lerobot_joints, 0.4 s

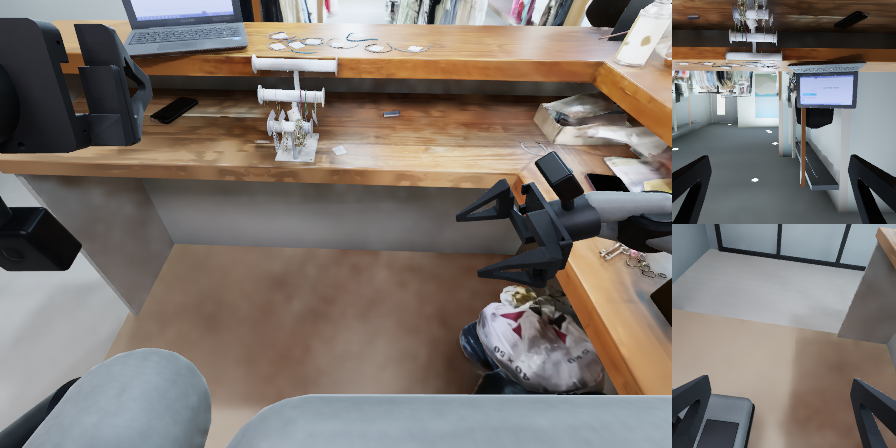R joints -71 77 -96 -104 53 -37 -55, 359 -124 160, -4 94 -34, 99 7 8, 89. L joints 36 67 127 -141 6 -67 -67, 320 258 382, 93 1 -37, -1 100 -1, 89. Torso joints 600. Base. Camera 66 61 491, 70 0 -71, 0 -100 0
{"right_j1.pos": -71.4, "right_j2.pos": 76.8, "right_j3.pos": -95.8, "right_j4.pos": -104.0, "right_j5.pos": 52.7, "right_j6.pos": -37.0, "right_j7.pos": -55.5, "right_grip.pos": 99, "left_j1.pos": 36.3, "left_j2.pos": 66.7, "left_j3.pos": 127.0, "left_j4.pos": -141.3, "left_j5.pos": 5.7, "left_j6.pos": -67.0, "left_j7.pos": -66.7, "left_grip.pos": 99, "t1.pos": 600.0, "forward.pos": 0.0, "left.pos": 0.0, "turn_left.pos": 0.0}

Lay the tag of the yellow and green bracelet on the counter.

{"right_j1.pos": -71.4, "right_j2.pos": 76.8, "right_j3.pos": -95.8, "right_j4.pos": -104.0, "right_j5.pos": 52.7, "right_j6.pos": -37.1, "right_j7.pos": -55.5, "right_grip.pos": 99, "left_j1.pos": 36.3, "left_j2.pos": 66.7, "left_j3.pos": 127.0, "left_j4.pos": -141.3, "left_j5.pos": 5.7, "left_j6.pos": -67.0, "left_j7.pos": -66.7, "left_grip.pos": 99, "t1.pos": 600.0, "forward.pos": 18.9, "left.pos": 3.2, "turn_left.pos": 0.0}
